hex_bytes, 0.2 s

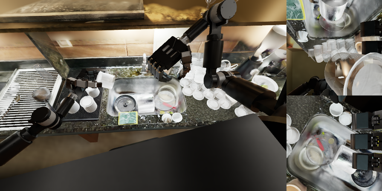R 152 479 415, 41 91 9, 91 -40 -13, 33, tips -112 -66 130, -102 -103 129, -78 -122 129, -56 -141 123. L -224 536 436, 97 12 -23, 10 62 78, 56, tips -107 54 139, -133 142 132, -94 144 134, -66 157 127. Base. Head -14 57. Camera 769, 0 84 54, 100 0 0

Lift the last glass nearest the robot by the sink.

7F286187780F8147D3B7A80080080080080080080080080080080080082481D7737648777ED866800800800800800800800800800800800800800800800800800
